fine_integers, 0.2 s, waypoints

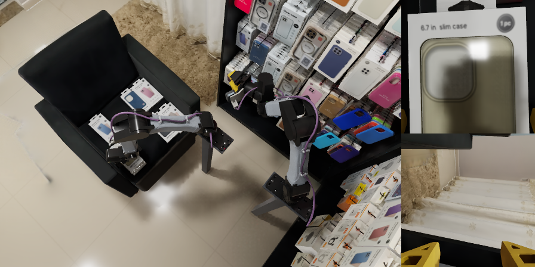R 227 277 375, -1 96 -28, -1 28 96, 45. L -294 503 81, -4 46 -89, 100 -6 -7, 92. Camera -346 -40 1473, 26 22 -94, 65 -76 0
22657,27733,37464,197,-25170,-18792,4455,-29430,50278,8086,-20082,-18635,-4095,9161

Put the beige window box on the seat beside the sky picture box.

22646,27733,37456,224,-25185,-18771,4546,-29316,49765,7891,-20181,-19071,-4854,9300
